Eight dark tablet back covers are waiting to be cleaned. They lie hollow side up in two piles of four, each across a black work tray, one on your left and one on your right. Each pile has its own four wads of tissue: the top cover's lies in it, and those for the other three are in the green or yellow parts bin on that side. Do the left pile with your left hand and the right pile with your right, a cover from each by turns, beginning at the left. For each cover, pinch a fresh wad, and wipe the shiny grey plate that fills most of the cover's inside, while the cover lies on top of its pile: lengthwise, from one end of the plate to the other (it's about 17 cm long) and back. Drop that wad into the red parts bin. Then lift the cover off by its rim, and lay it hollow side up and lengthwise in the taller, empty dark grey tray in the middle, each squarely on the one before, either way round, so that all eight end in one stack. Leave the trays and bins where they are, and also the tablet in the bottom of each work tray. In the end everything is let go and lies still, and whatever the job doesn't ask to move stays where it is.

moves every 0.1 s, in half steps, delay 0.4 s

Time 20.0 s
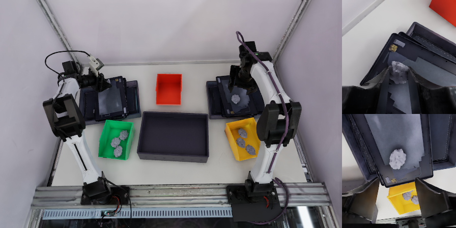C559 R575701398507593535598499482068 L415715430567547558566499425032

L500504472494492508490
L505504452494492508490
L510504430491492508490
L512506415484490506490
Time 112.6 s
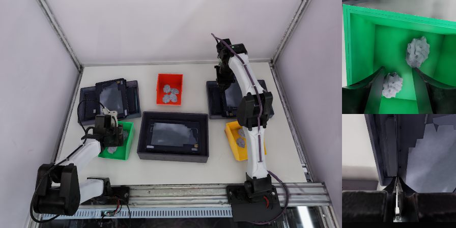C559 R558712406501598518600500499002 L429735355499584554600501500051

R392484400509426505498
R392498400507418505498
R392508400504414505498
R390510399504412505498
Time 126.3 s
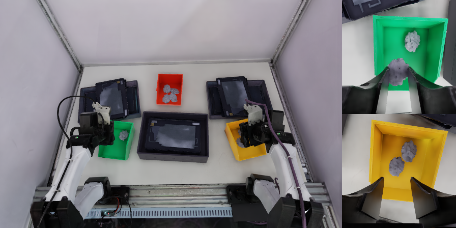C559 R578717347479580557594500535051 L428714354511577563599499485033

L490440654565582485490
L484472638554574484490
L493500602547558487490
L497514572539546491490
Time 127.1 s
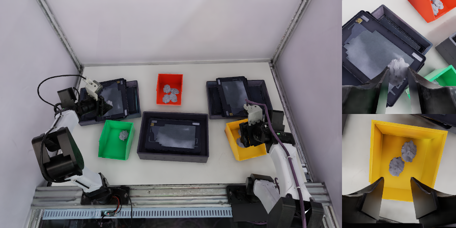C559 R578717347479580557594500535051 L423712392562542566574496433033

L515536477505510493490
L512528477503508495490
L510514484505508493490
L510512484502506493490
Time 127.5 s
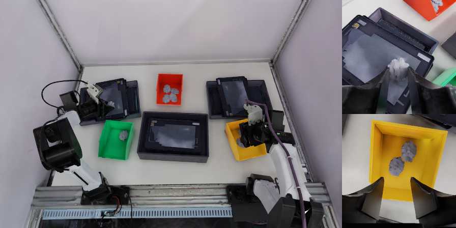C559 R578717347479580557594500535051 L423717392565538566571500430033

L510512484501506494490
L510510484498504494490
L509512485496504495490
L509512485495504494490
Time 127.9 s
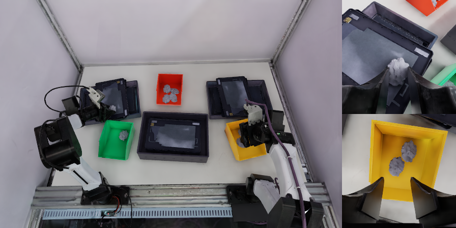C559 R578717347479580557594500535051 L424720391566536566570501429033

L509512485495504494490
L510512484495504494490
L509512485495504494490
L509512485493504495490
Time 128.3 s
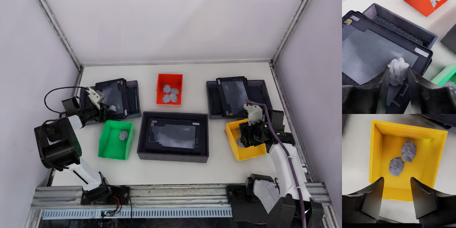C559 R578717347479580557594500535051 L424720390566536566570502428033

L510512487492502494490
L508512488491502495490
L508510488491500495490
L508510488491500495490
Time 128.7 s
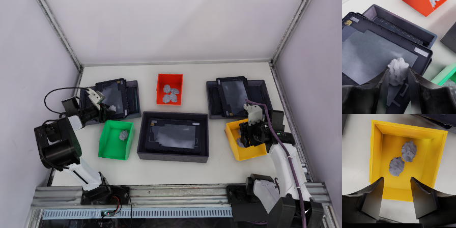C559 R578717347479580557594500535051 L424720390567534566569503428033

L507510489492500496490
L507510489492500496490
L506502498492500496490
L502492506492500496490
L498494525492500496490
L490494545493498495490
L485494564
L481492581
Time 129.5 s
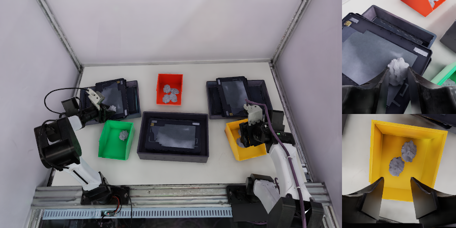C559 R578717347479580557594500535051 L424720390568535565569502427033

L474488597509496511490
L468486609514496517490
L462484617519494523490
L457486621520490527490
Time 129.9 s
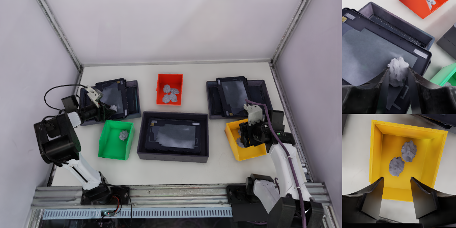C559 R578717347479580557594500535051 L425721393573533560566487426032

L453486622521488529490
L453486622521488529490
L451486623521488529490
L450488622521486529490
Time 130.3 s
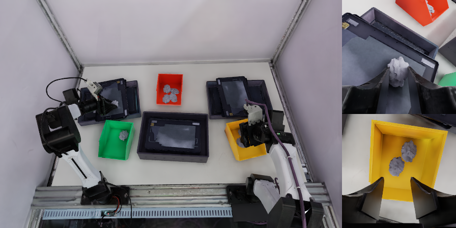C559 R578717347479580557594500535051 L424721401576531557563483425032

L450488622521486529490
L452488620520486527490
L452488618520486527490
L454488613520486527490
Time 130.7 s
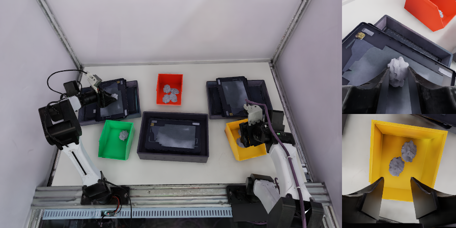C559 R578717347479580557594500535051 L422721412576531556563483424032

L458490597520486527490
L459490583520486527490
L464490561520486527490
L467492545520486527490
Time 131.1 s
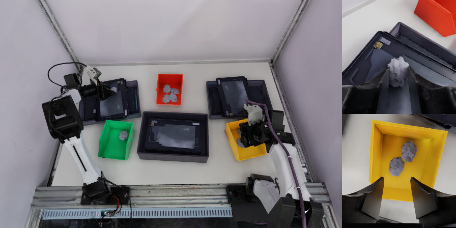C559 R578717347479580557594500535051 L420721423576531557563484424032

L474494522520486527490
L478494502520486527490
L483494480520486527490
L487494462513486523490
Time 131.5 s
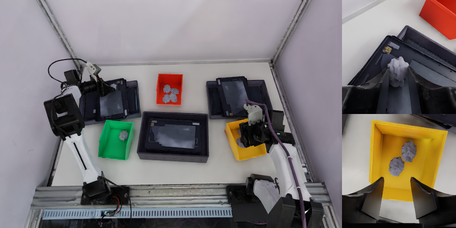C559 R578717347479580557594500535051 L419721426576532556563483424032

L492494450507488518490
L497494446504490515490
L498494442505490512490
L497494440505492512490
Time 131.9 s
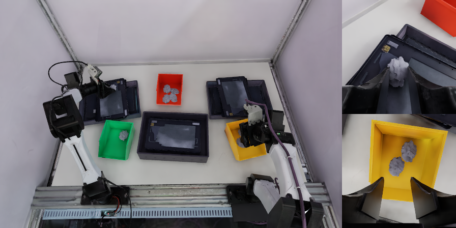C559 R578717347479580557594500535051 L420721422573532560565493424032

L499494439503492510490
L497494440503492510490
L499494439503492510490
L500494438505494509490
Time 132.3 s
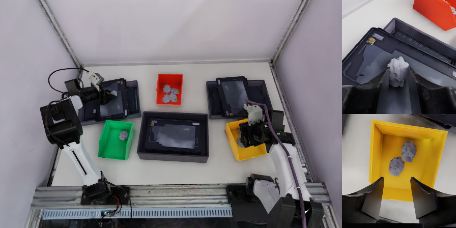C559 R578717347479580557594500535051 L422721410572533561566495425032

L500494438505494509490
L500494438505494509490
L502498439504494507490
L503502443504496507490
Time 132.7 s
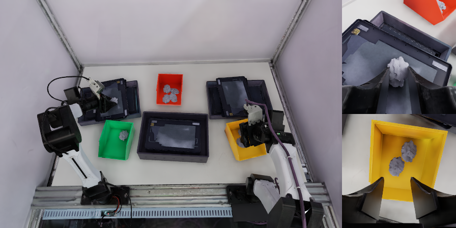C559 R578717347479580557594500535051 L424721400571534562567495426032

L500504459504496507490
L499508470502498506490
L496508485502496506490
L494508492501496507490
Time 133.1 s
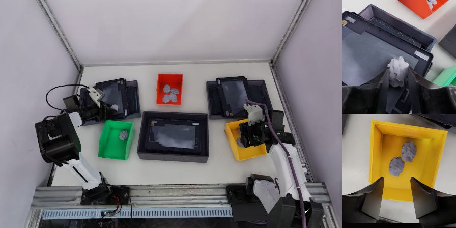C559 R578717347479580557594500535051 L426721390570534563568497426032

L492508499502496509490
L488510502500494510490
L488510502500494510490
L488508502500494510490
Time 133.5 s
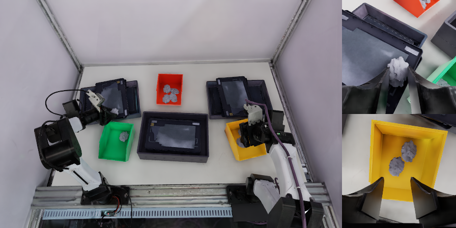C559 R578717347479580557594500535051 L427721386571532562567496426032

L488510502500494510490
L488510502500494510490
L488496510502494509490
L487482519504494507490
L486450540507494505490
L483420561510494502490
L483398584514488504490
L484380606520482509490
L495388616518472516490
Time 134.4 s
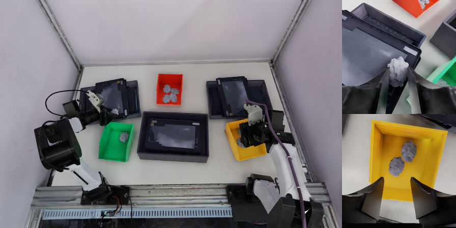C559 R578717347479580557594500535051 L427721386572533561567491426032

L501398621515462521490
L517406624510454525490
L528406625509448526490
L560402627509450526490
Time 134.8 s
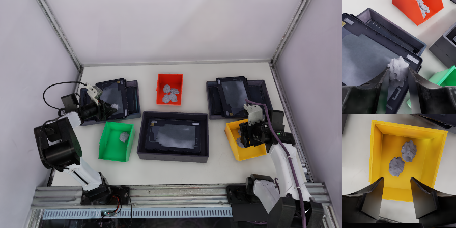C559 R578717347479580557594500535051 L429714393569536563571485431032

L586402623506450526490
L606402622506452526490
L614402619505452525490
L614398616508454522490
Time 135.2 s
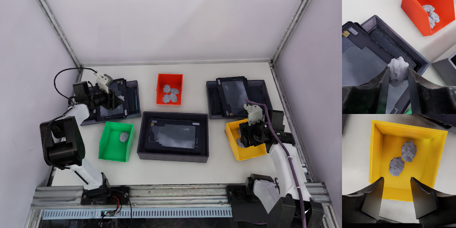C559 R578717347479580557594500535051 L438711402558547567579486441032

L615394615510454518490
L624406618517460512490
L635420619525466505490
L622460607525476502490
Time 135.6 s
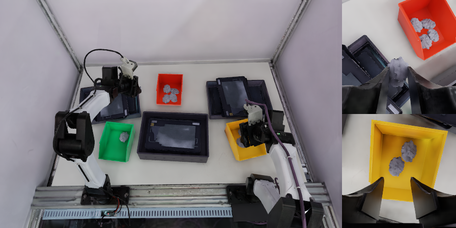C559 R578717347479580557594500535051 L464706415542562566587492452032

L607490596524480501490
L569492578524484498490
L544476570526486497490
L522436562531486493522
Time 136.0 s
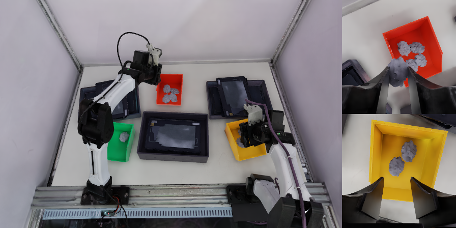C559 R578717347479580557594500535051 L485706426534566567590497457032

L517402564538488489522
L512384565542488488520
L513384562542490488500
L513386562542490488500
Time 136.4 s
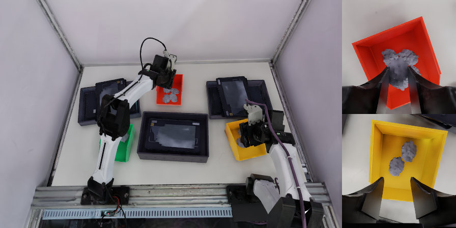C559 R578717347479580557594500535051 L493722428529574561591498459042

L513386562542492488500
L516388560539492488500
L516398551537494488500
L516420538530498489500
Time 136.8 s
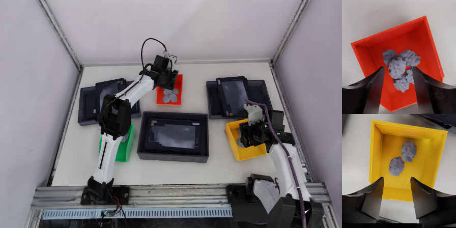C559 R578717347479580557594500535051 L493721428528573562592499460053

L513446523521500491500
L510464512512502493500
L507478505507502496500
L506492501
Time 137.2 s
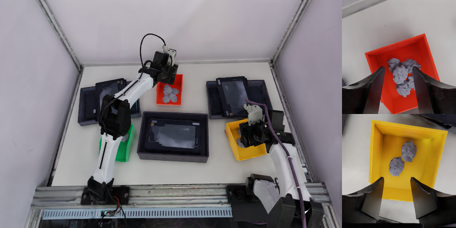C559 R578717347479580557594500535051 L493712434527565571593501464053

hold
L500508497
L499510496
L497510497
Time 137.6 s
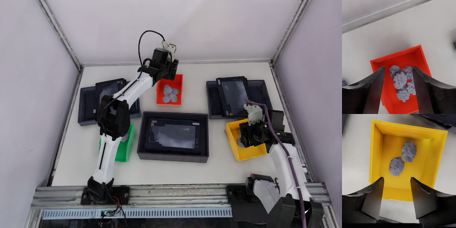C559 R578717347479580557594500535051 L495707436529559575593501464053

L497510497
L497510497
L497510497
L497510497
L497510497
L497508497
L497508497
L497508497
L497508497
L497508497
L489494493
L482480491
L460444483
L447404476499500498500
L418396469494492499500
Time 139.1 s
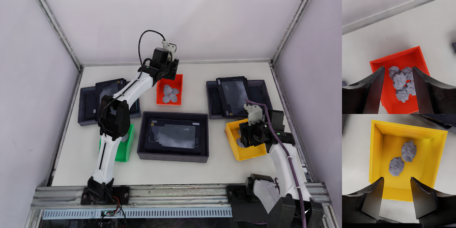C559 R578717347479580557594500535051 L495707436529559575593501463053

L397404466489484499500
L373454459474472500500
L363502450460462502500
L354540442447454502495
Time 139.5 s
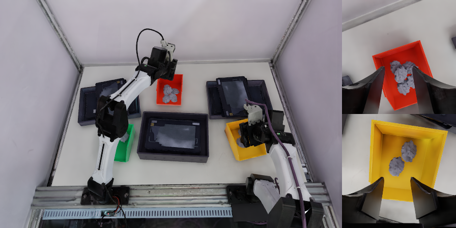C559 R578717347479580557594500535051 L490701432528562573593501463053

L347558434440446503495
L345558431439444501494
L343556432440440503500
L355570438441444504500
